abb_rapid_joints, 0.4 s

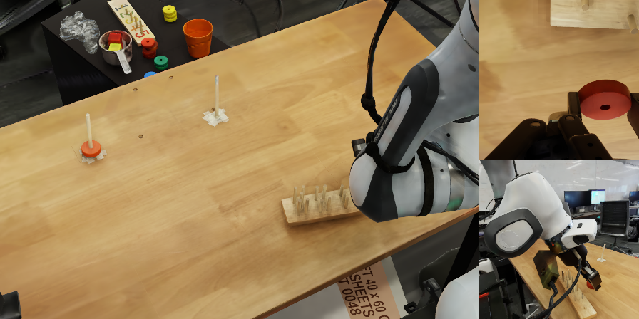R joints -19 14 3 -163 2 207 -5, 455 -128 93, 48 -13 -87, 23 97 -2, 37. Camera -156 437 1003, 59 -28 -76, -44 -90 0
MoveAbsJ [-19.0,13.8,3.4,-162.7,1.7,206.8,-5.2], vmax, fine, tool0;
g_MoveTo 36.7;

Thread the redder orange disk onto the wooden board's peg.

MoveAbsJ [-18.3,9.4,5.5,-169.6,2.8,209.5,-3.3], vmax, fine, tool0;
g_MoveTo 0.0;
